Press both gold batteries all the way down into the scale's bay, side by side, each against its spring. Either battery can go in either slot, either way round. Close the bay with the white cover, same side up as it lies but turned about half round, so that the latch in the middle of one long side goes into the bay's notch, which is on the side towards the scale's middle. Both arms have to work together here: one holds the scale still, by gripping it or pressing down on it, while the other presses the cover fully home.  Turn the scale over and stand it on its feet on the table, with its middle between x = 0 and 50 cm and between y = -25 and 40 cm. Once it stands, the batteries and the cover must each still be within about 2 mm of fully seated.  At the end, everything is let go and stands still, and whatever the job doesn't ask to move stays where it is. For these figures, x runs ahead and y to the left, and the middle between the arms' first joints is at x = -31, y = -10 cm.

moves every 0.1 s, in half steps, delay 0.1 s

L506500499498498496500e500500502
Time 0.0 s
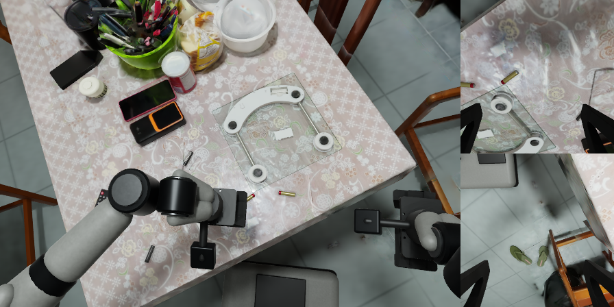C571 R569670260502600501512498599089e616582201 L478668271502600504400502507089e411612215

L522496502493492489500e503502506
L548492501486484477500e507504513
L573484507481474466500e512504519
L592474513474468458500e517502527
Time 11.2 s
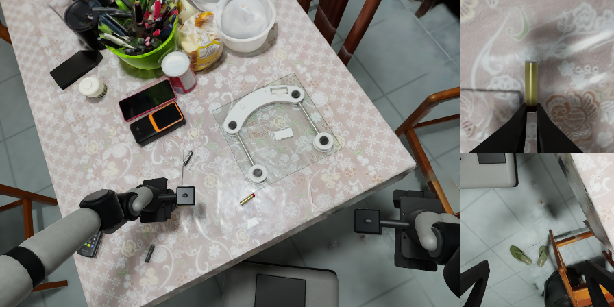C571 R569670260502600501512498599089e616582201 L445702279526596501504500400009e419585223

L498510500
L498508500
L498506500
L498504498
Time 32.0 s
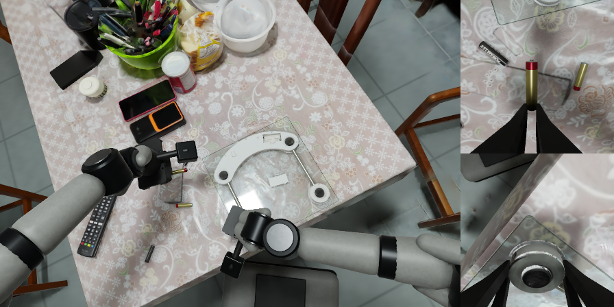C571 R493703263501600502408500540049e575620238 L445684296515599503522499402008e418585223

R478496464
R481496468
R481498470
R479498470
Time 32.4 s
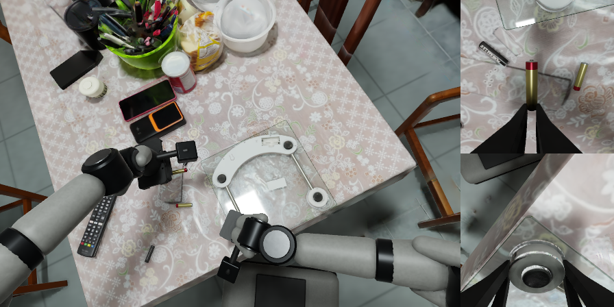C571 R492703261501600502408500540049e574620238 L445684296515599503522499402008e418585223

R479498468
R478498464
R476498462496496500490
R476500460496496500490
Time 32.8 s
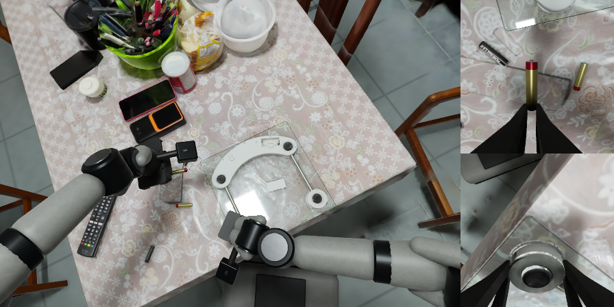C571 R491703260502600503409501541049e573621238 L445684296515599503522499402008e418585223

R478500462494494503490
R483500466494494503490
R483500466494494503490
R483500466494494503490
R483500467492494503490
R483500466492494503490
R483500466492494503490
R483500466492494503490
R483500466492494503490
R478498460492494503490
R472498455492494503490
R474498456492494503490
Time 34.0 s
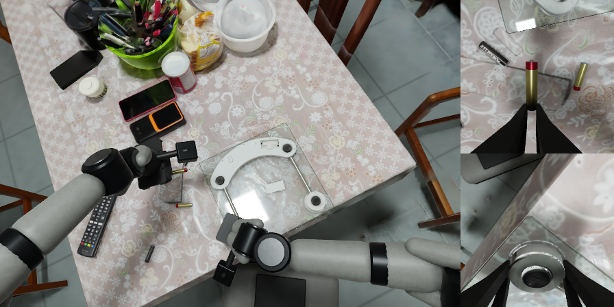C571 R490703259502600504409501541049e573621238 L445684296515599503522499402008e418585223

R474498456494494503490
R474498458494494503490
R474498458494494503490
R476498460494494503490
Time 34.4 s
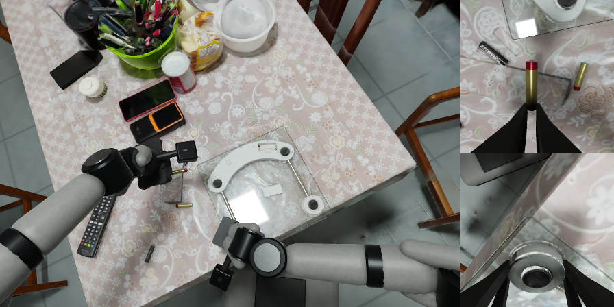C571 R488703257502600504409501541049e571622238 L445684296515599503522499402008e418585223

R476498460494494503490
R476498460492492503490
R476500458492492503490
R476500460494494503490
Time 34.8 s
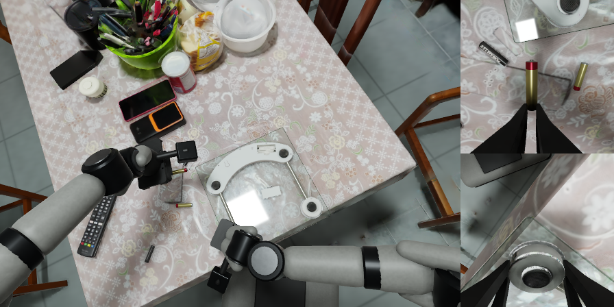C571 R487703256502600504409501541049e571623238 L445684296515599503522499402008e418585223

R478500462494494503490
R480500464492492503490e490498503
R483500466492492503490e492498503
R483500466492492503490
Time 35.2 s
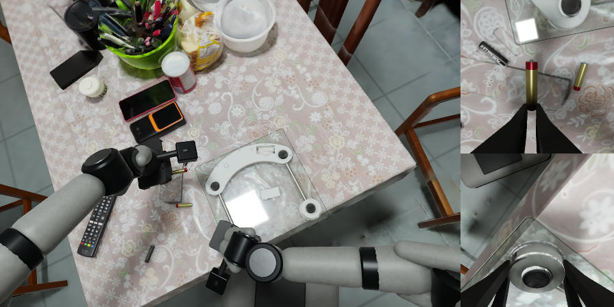C571 R487703256503600504409501542049e570623238 L445684296515599503522499402008e418585223

R483500466494492503490
R483500466494492503490
R483500466494492503490
R483500466494494503490
R490500483498496500490
R500500500500498500490
R500500500500498500519
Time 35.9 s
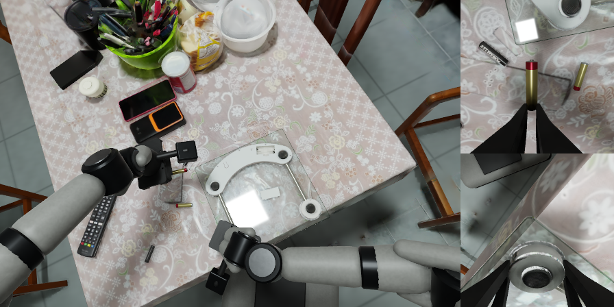C571 R487703256503600504409501542049e570622238 L445684296515599503522499402008e418585223

R500500500500498500519
R498492496500498500518
R498484496
R500470496
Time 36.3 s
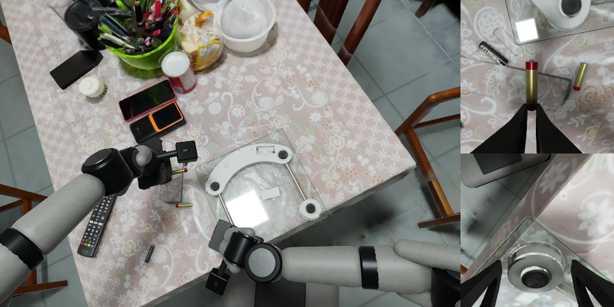C571 R486703255502600504409500541066e570622239 L445684296515599503522499402008e418585223

R504462496
R524448500
R547438504
R543460508e533454505
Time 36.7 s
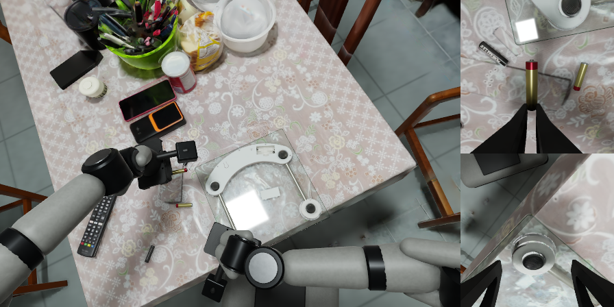C571 R486694254500600504408499538066e572618240 L445684296515599503522499402008e418585223

R525488506e511474505
R509502505
R504504498
R506504497
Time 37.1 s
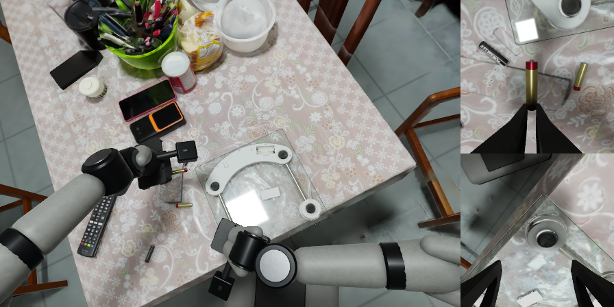C571 R490690255502600504408500540066e575613240 L445684296515599503522499402008e418585223

R506504495
R504502498
hold
hold
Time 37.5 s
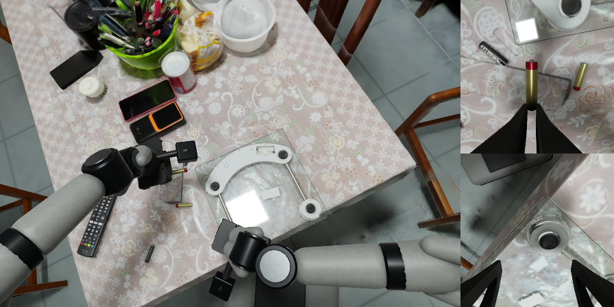C571 R490690255502600504408500540066e575613240 L445684296515599503522499402008e418585223

hold
hold
L500500500500500500496
R512504501e506492499
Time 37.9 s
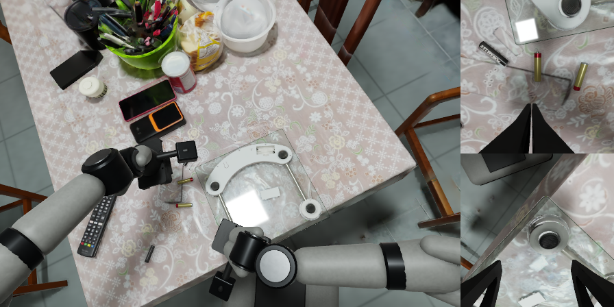C571 R490690255502600504408500540066e576612240 L445684296515599503522499402001e418585223

R551512505497498494500e526470498
R607518510497500486500e549438491
R658514517496504482500e570406479
R689498518496510484500e581382462 L500500500500500500505
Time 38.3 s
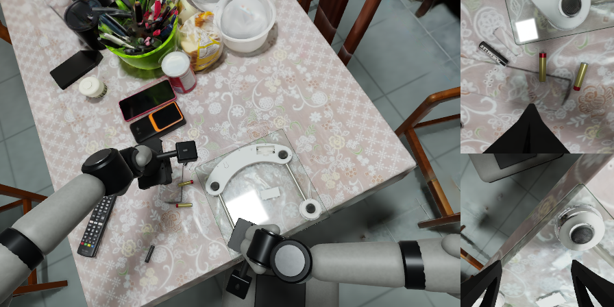C571 R503693255507600501409506540066e581604238 L445684296515599503522499402000e418585223

R701474519497518490500e583366442
R694452514498528496500e575360421
R672432508500534504500e561366406
R635422503505536510500e548384395
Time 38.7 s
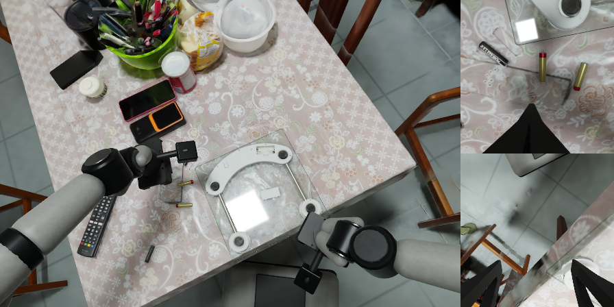C571 R540689256511599496416512552066e596581227 L445684296515599503522499402000e418585223

R599424501509536513500e534408398
R564436500509528515500e522436416
R534458499507516511500e513462443
R512480501503506506500e506486475
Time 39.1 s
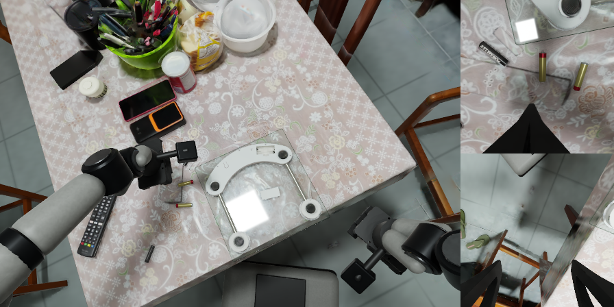C571 R559676256502600499429502570066e602564211 L445684296515599503522499402000e418585223

R500496496
R496500496
R496500498
hold
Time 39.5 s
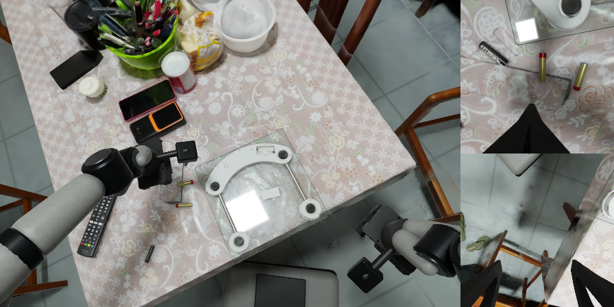C571 R560674256501600500430501572066e603562208 L445684296515599503522499402000e418585223

R498500496
hold
hold
hold
